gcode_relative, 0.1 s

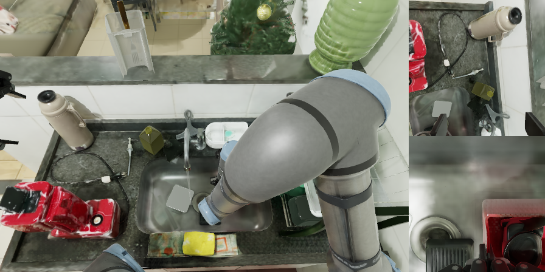R 438 -137 -35, 0 0 -100, 0 -100 0, 4. L 367 323 536, 46 -1 -89, 88 -11 45, 87. Camera 83 -30 901, 55 -2 -84, -3 -100 1

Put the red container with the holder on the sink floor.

T1 G91 G1 X-0.1 Y0.3 Z-2.4 A0.0 B0.0 C0.0 S0.3
T2 G91 G1 X0.0 Y0.0 Z0.0 A0.0 B0.0 C0.0 S87.2
